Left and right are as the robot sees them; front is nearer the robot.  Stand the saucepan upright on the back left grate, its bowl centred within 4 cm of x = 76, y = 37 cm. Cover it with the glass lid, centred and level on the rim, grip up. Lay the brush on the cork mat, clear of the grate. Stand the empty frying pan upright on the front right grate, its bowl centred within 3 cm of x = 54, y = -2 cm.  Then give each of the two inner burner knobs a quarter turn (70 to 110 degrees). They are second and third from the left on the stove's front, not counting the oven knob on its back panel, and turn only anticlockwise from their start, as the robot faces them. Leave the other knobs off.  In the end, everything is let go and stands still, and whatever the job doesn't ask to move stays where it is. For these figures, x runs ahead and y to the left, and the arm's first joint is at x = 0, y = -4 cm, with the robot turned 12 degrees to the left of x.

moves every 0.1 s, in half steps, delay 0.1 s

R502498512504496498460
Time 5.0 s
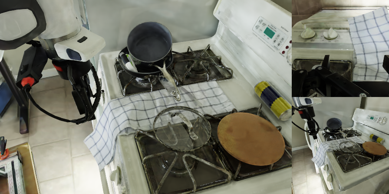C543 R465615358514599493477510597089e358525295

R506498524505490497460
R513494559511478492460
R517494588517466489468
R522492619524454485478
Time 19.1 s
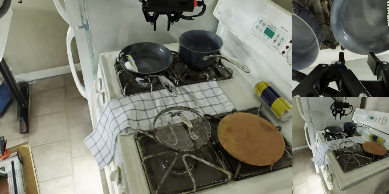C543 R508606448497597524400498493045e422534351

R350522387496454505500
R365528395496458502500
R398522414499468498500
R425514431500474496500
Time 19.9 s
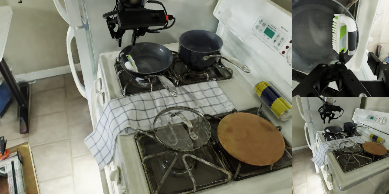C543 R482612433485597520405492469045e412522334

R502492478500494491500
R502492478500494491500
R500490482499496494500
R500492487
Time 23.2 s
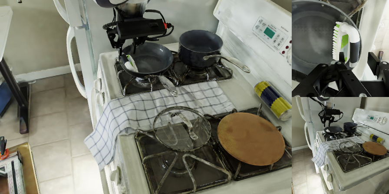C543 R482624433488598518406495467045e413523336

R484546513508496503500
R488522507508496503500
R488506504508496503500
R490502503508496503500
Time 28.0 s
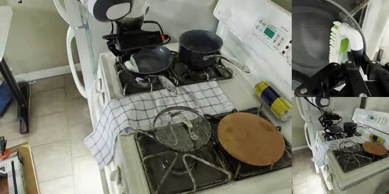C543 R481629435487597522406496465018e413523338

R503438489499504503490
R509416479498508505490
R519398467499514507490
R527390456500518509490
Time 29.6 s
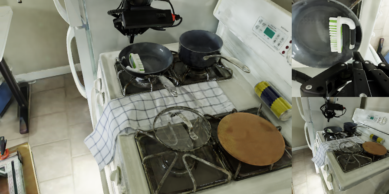C543 R487608432485595527404492472003e413522332

R517548520485496506539
R527568529478494509530
R536584538473492512522
R542592546470490511513
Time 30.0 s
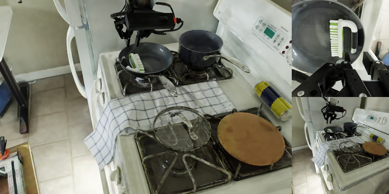C543 R489615434481596519405487471038e417526340

R540578542476492510500
R535560536480494509500
R524532524488496507500
R516508514493498504500
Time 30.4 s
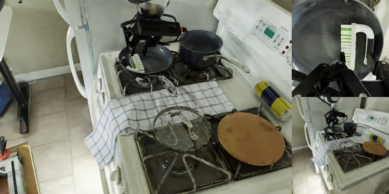C543 R493627439476597507407480470042e423535352

R508494507
R503488501
R499488498
R498492496
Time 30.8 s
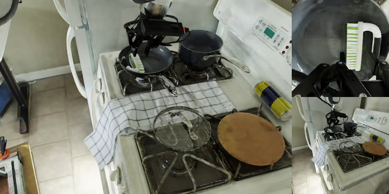C543 R494627440476597506407479469042e425537354

R501496497
hold
hold
hold
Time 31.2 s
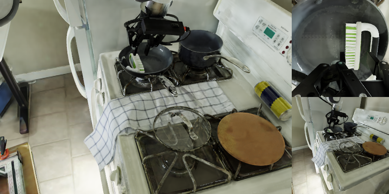C543 R494626440475597506407478469042e426537354

hold
hold
hold
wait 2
R497504499
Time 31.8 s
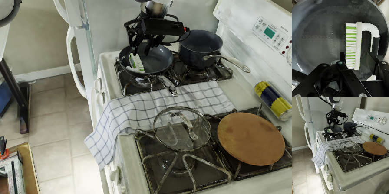C543 R494626440475597506407478469042e426538354

R496510500501500497500
R496514500
R495520498
R495524498502500495500
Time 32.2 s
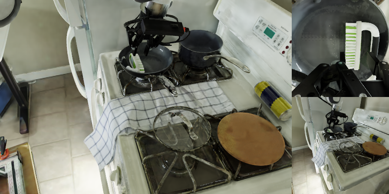C543 R494627440475597506407478469042e426538355

R495524498503500494500
R494526497503500494500
R491524496
R491522496
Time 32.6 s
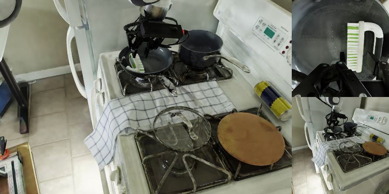C543 R493630441476597506407479470042e426538355

R491522496
R491522496
R491522496
R491524496
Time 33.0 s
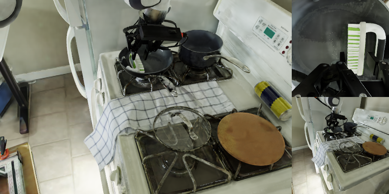C543 R493632441476597507407479470042e426538355

R491526496
R492526497
R492526497
R492526497
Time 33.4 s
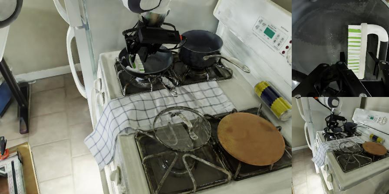C543 R492635441476597506407479470042e426538355

R492524497
R492518497
R494512497
R494508497
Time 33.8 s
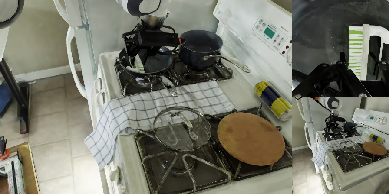C543 R492637441476597506407479470042e426538356

R494508497
R494506497
R494500494
R496494493
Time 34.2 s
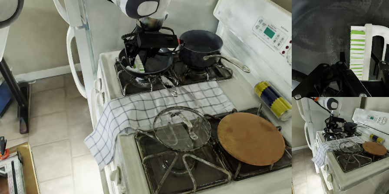C543 R491639442477597507407480470042e425538356

R498492492
R499492494
R500496496
hold
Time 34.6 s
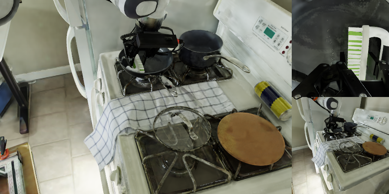C543 R491638441478597507407481469042e425537355

hold
R502504504
R502502504
R502502504
R504502503
R504502503
R504502503
R504502503
R502502504
R502502504
R502502504
R502502504
R502502504
R502502504
hold
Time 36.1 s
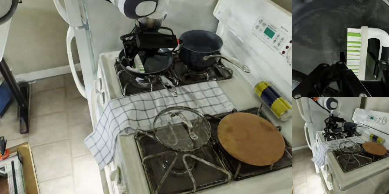C543 R491638440478597507407481469042e424537355

hold
R502498504
hold
hold
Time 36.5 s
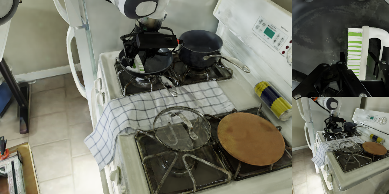C543 R491638441478597507407481469042e424537355

hold
hold
hold
R499500498498500501460
R499500498498500501460
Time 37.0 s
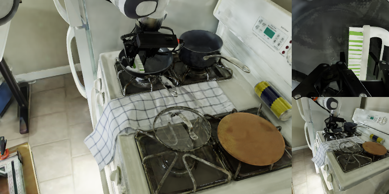C543 R491638441478597507407481469040e425537355

R499498498498500501461
R499498498498500501470
R498500496498500501475
R498500496498500501475
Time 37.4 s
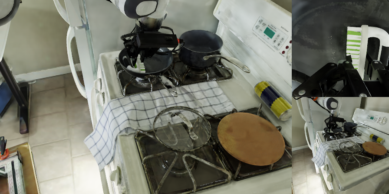C543 R491638441478597507407481469025e425537355

R498500496498500501475
hold
hold
hold
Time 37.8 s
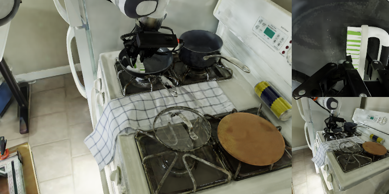C543 R491638441477597507407481469024e425538355

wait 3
R502496499
R502492499
R504474498
R504458500
R510430497501502497490
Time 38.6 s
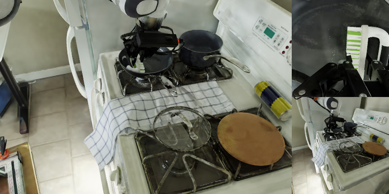C543 R491637441477597507407480469024e425537355

R514408493500504496490
R517392484501504493490
R517382480501506493490
R512402480499506494490
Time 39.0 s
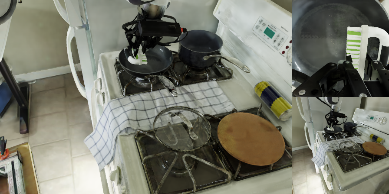C543 R494624441478597508406481471024e425536353

R509424482500504496490
R504456486
R502478490
R500490491
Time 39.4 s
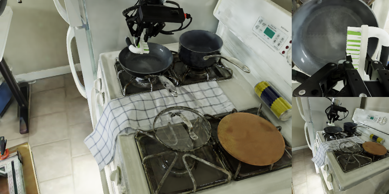C543 R495615440479597509406482472024e424534350

R498492492
R498492492
R498492492
R497492495
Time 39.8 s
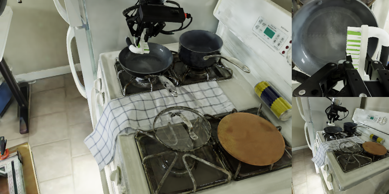C543 R495615439480598508406483472024e424533350

R495492496
R495494498
R493498499
R493502499
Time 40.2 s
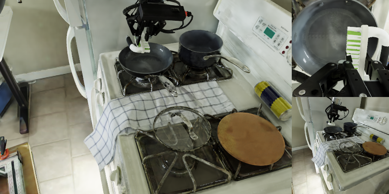C543 R496614439481598508405484472024e424533350

R495504498
R496504497
R498504496
hold
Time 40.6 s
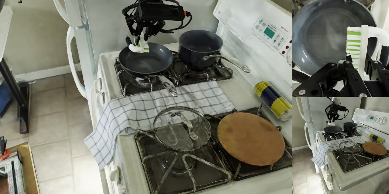C543 R495614439480598508405483472024e423533349

hold
hold
hold
hold
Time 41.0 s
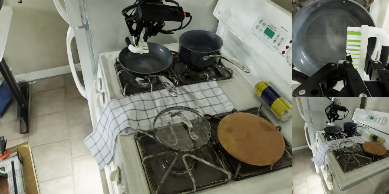C543 R495614438480598508405483472024e424533349

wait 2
R513498491
R524496481501502497490
R552490452500506496490
R577484428501508493490
R604478397503510492490
R620474380502510490490
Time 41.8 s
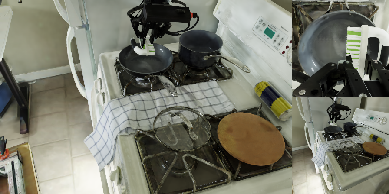C543 R504613430484598508404486477024e425532346

R628474369502508490490
R628476369502508490490
R627486372503506492490
R629496375503506492490
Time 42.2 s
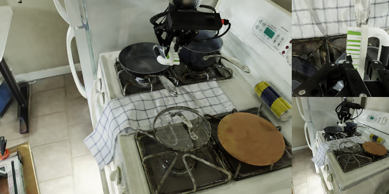C543 R523609409489599509402491484024e429531340

R632512381502504490490
R638524384500502491490
R642536387501502493490
R648544390501502493490
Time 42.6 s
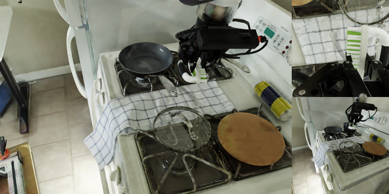C543 R541610388494599510401495489024e435532336

R651548393501502493490
R653550396503502494490
R645554410503500494490
R637560421504500495490
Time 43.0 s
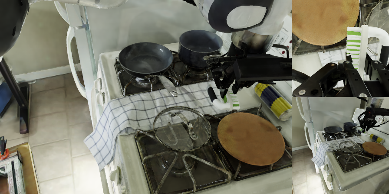C543 R560617367498600509400498493024e445539334

R615572444
R596580463504496498490
R573582484504494500490
R557578497506494499490
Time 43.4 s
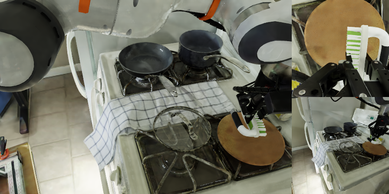C543 R572627356499600508400499495024e455548332

R545564508506494499490
R533550512506494499490
R528532515508494498490
R522522516508494498490
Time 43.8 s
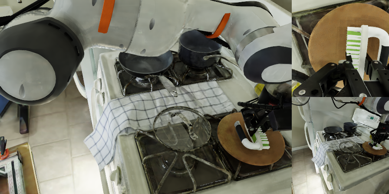C543 R575636355498600507400499495024e458553332

R521512514508494498490
R519510515508494498490
R518510513508494498490
R516510514506496499490
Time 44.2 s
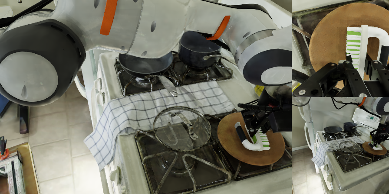C543 R576636355499600507400500494024e459553332

R515510512507496501490
R515512512507496501490
R515510510506496499490
R510510506
